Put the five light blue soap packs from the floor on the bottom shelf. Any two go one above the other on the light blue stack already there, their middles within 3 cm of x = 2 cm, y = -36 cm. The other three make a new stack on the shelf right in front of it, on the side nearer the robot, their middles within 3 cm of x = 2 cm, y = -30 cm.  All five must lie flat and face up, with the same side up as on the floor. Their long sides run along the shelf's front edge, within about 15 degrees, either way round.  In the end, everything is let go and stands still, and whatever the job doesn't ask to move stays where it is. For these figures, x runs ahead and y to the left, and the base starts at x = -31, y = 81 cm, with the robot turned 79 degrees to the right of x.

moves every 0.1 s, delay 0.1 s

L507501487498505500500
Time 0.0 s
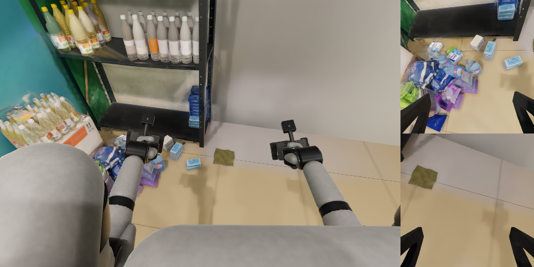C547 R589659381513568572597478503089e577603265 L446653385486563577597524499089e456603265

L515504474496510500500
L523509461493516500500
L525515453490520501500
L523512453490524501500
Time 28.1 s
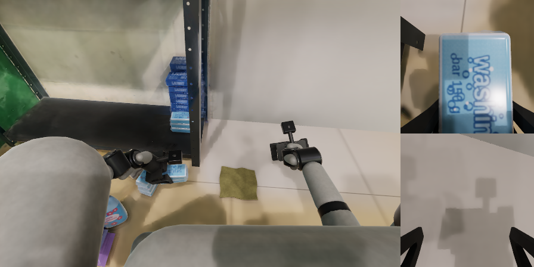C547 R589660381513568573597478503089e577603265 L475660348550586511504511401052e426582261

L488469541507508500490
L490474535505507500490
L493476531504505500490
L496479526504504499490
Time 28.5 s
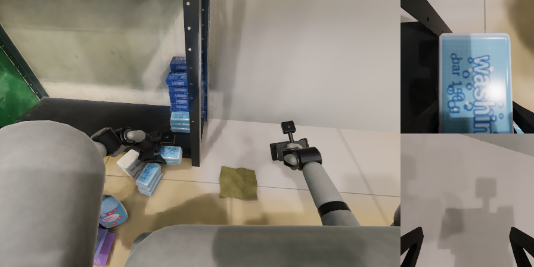C547 R589660381513568573597478503089e577603265 L469650361551585511493517402052e428579270

L497482523503503499490
L499489514
L501492508
L502494504
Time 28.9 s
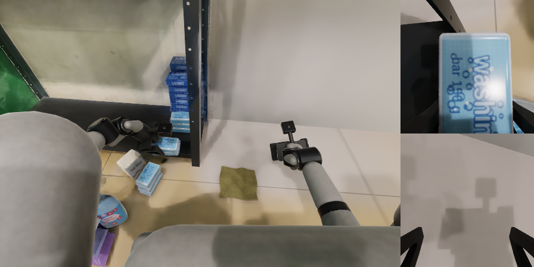C547 R589660381513568573597478503089e577603265 L468647367552585512491519402052e430578275

L501494504
L501494504
L501494504
L501495504
L502496502
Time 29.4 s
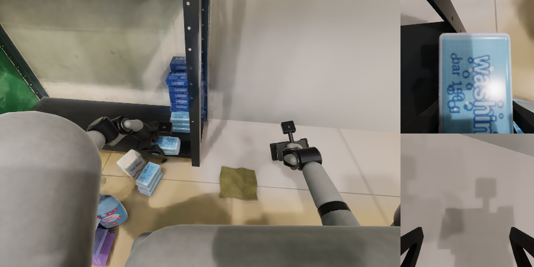C547 R589660381513568573597478503089e577603265 L468646368552585512491519402052e430578275

L502498501
hold
hold
hold
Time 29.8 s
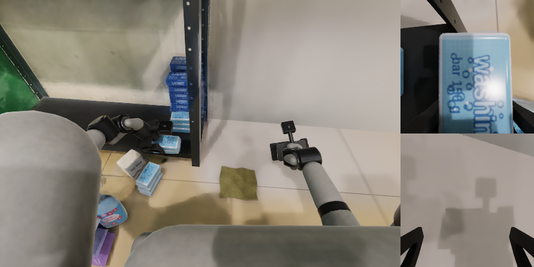C547 R589660381513568573597478503089e577603265 L468645368552585512490520403052e430578275

B506501500
B510500499
B515500498
B518500498
B518500498
B518499498
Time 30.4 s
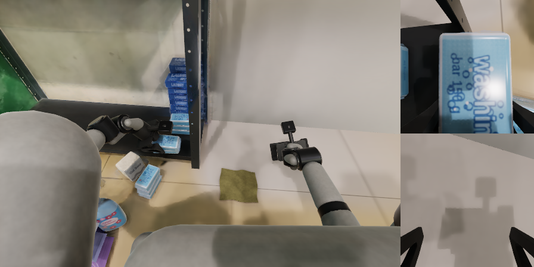C547 R589660381513568573597478503089e577603265 L468645368552585512490520403052e430578275

B518499498
B518499498
B518499498
B518499498
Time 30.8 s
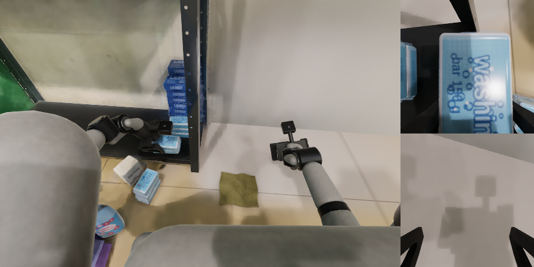C547 R589660381513568573597478503089e577603265 L468645368552585512490520403052e430578275

B518499498
B518499498
B518499498
B518499498
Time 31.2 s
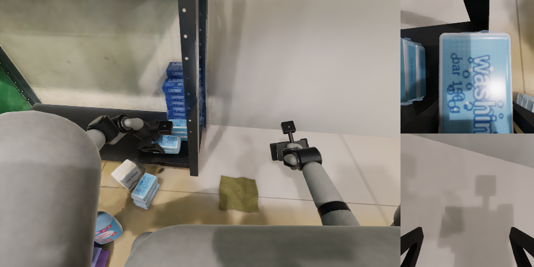C547 R589660381513568573597478503089e577603265 L468645368552585512490520403052e430578275

B518499498
B518499498
B518499498
B518499498
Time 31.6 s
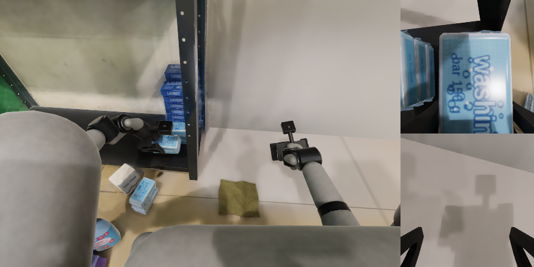C547 R589660381513568573597478503089e577603265 L468645368552585512490520403052e430578275

B513499498
B508499499
hold
hold
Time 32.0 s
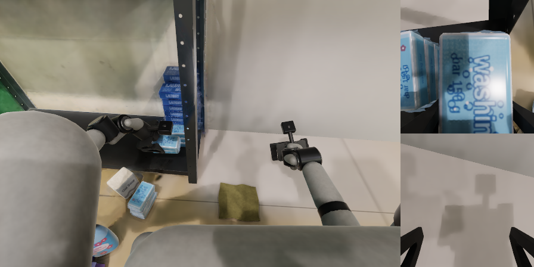C547 R589660381513568573597478503089e577603265 L468645368552585512490520403052e430578275

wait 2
L504509504
L509516507
L514521508
L517521509
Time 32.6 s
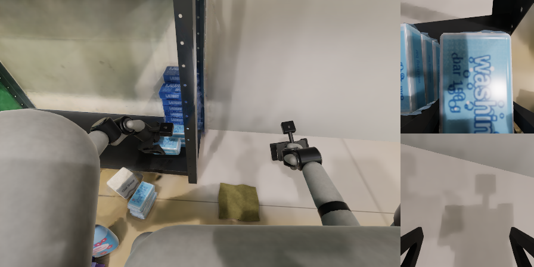C547 R589660381513568573597478503089e577603265 L469649369551585512491519402052e433580277

L516519509502501499490
L514518507
L510515506
L507512506
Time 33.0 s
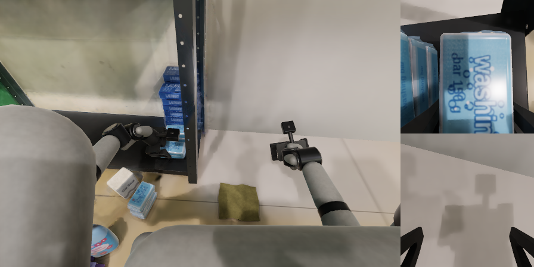C547 R589660381513568573597478503089e577603265 L473658372551585512490519402052e440582282

L505509505
L506507504
L505503503502501500514
L504501502501501500508
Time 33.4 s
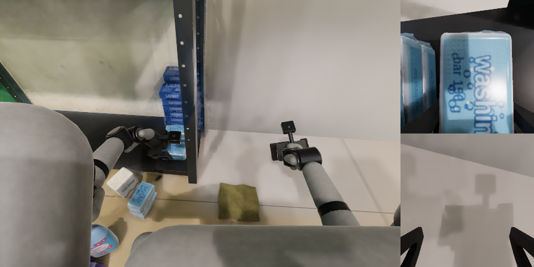C547 R589660381513568573597478503089e577603265 L474662373552585512490520402052e444582285

L502502500501501500507
L502503499
L501504498
L501504498
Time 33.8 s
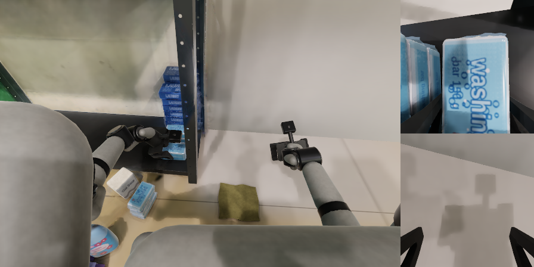C547 R589660381513568573597478503089e577603265 L474661374552585513489521403059e444582285

L501504498
L501503498
L501503498
L500502499
L500502499
L501502499
hold
L500486499
L501471500
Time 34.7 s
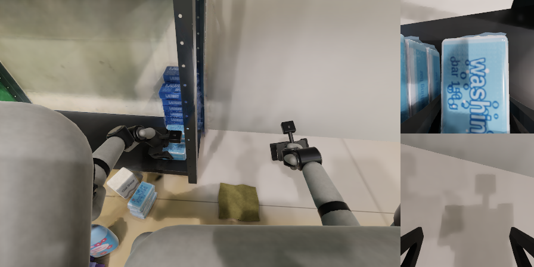C547 R589660381513568573597478503089e577603265 L474660374552585513490522403059e443582284

L496458495
L490453490
L478477469498497501500
L469504449496494500500
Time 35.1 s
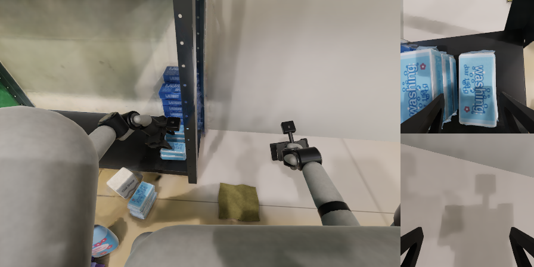C547 R589660381513568573597478503089e577603265 L474642372552584516490524404059e432579277

L468521448494484499507
L473519459494476499507
L484510470495474498509
L486507474495474497506
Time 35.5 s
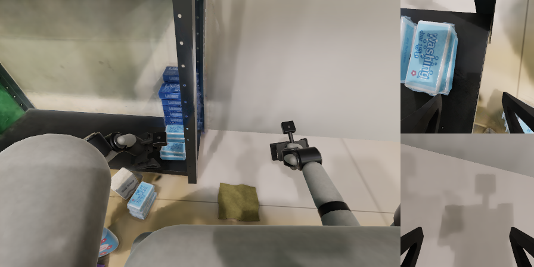C547 R589660381513568573597478503089e577603265 L464647355549584523515518403066e420576260

L486509475495474497507
L488511474495474497505
L490511474495474497507
L490510475494474497505
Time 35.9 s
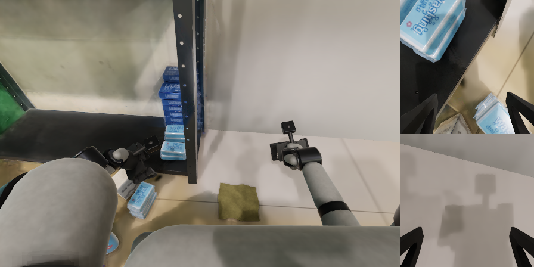C547 R589660381513568573597478503089e577603265 L458649347541584537552512415075e417576249

L491510475494475497506
L493510476495476497500
L495510476496478496500e509515477
L496510477496480496500e510515477
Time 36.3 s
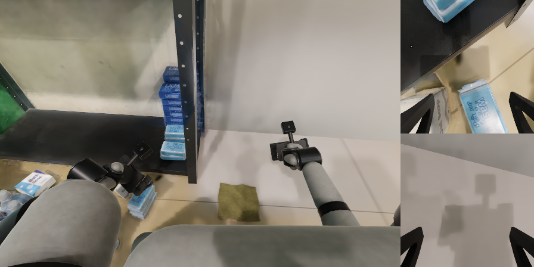C547 R589660381513568573597478503089e577603265 L452652339528585545579506439081e419581240

L494508479496484498500
L496506481497486497500
L497505482498488497500
L498505483498490498500
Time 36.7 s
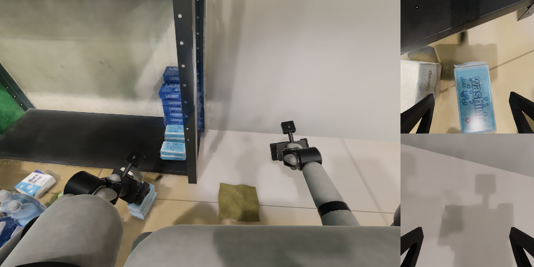C547 R589660381513568573597478503089e577603265 L449655331519586547591502459081e423586232

L502503490499495498500
L503501496
L502499500
L502499501
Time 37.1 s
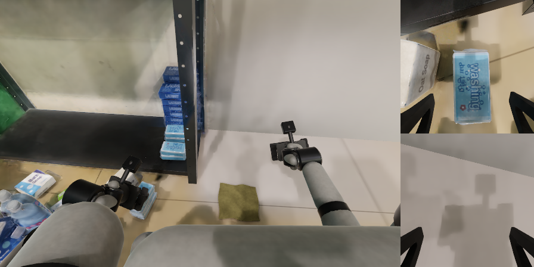C547 R589660381513568573597478503089e577603265 L448656327517587547594501465081e426588227

L503499501
L503499500
L502499500
hold
hold
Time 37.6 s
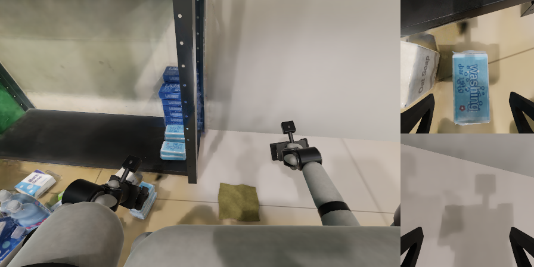C547 R589660381513568573597478503089e577603265 L449655328517586548594501465081e426588227

hold
L500509500
L499517500
L498523498
L497521500
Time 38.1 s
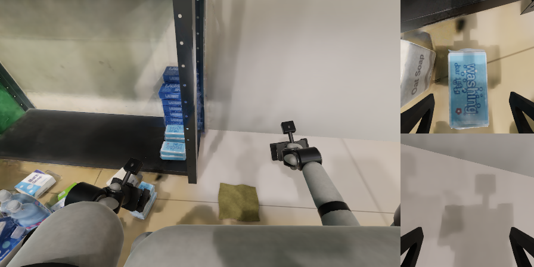C547 R589660381513568573597478503089e577603265 L449660327518586547594499465081e426589228

L498517502
L498516501
L498514501
L499513501
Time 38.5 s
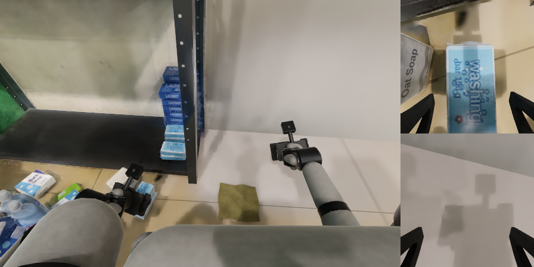C547 R589660381513568573597478503089e577603265 L449666327518586547594500465081e427590229

L498508501
L499504501
L499502501
L499502500
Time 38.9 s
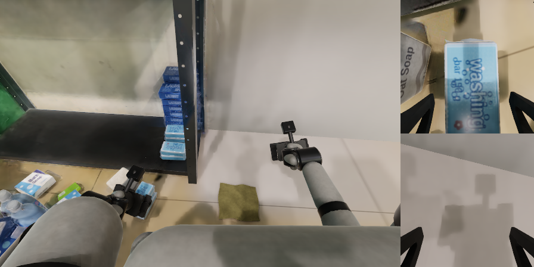C547 R589660381513568573597478503089e577603265 L449668327518586548594500465081e427590229

L499503500
L499502500500500500460
L500502500500500500460
L500502500500500500460e497498503
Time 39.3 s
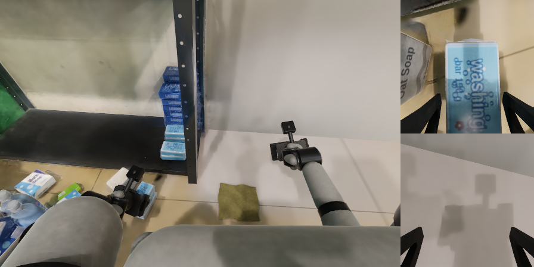C547 R589660381513568573597478503089e577603265 L449668327518586547594500465058e427590230

L499502500500500500460e497498503
L499502499499500500460
L499502499499500501460
hold
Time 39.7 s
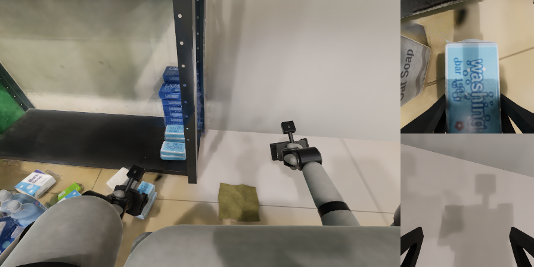C547 R589660381513568573597478503089e577603265 L449668328518586548594500465051e427590230

hold
L499501499
hold
hold
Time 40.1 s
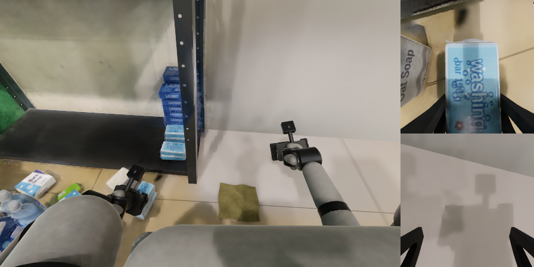C547 R589660381513568573597478503089e577603265 L449668328518586548594500465051e426589230

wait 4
L501489502500504500490
L503478505501508500490
L508472516503517500490
L514475524504524500490
